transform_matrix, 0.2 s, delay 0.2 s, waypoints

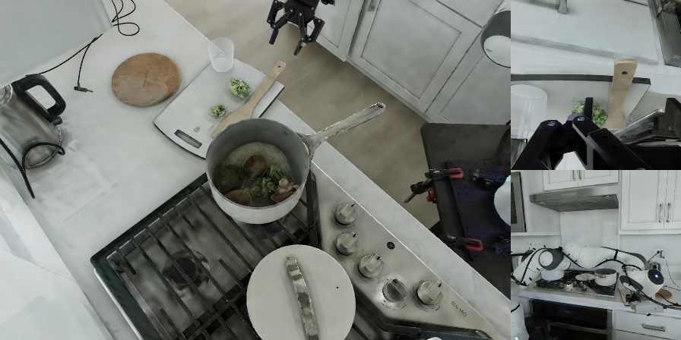R 645 -352 67, 37 57 -73, -84 53 -1, 69. Camera 716 376 774, 0 -46 -89, -100 -1 0
matrix: -0.383 -0.845 0.373 0.645 -0.619 0.535 0.575 -0.352 -0.685 -0.011 -0.728 0.067; gripper: 0.069

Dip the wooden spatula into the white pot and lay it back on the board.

matrix: -0.380 -0.851 0.362 0.634 -0.614 0.524 0.590 -0.370 -0.692 0.002 -0.722 0.106; gripper: 0.087
